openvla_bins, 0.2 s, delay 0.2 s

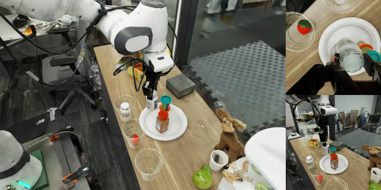R 36 -6 779, 2 71 70, 36 -66 66, 39. Camera 742, 0 -71 -70

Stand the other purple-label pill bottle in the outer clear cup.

126 156 95 127 128 128 1
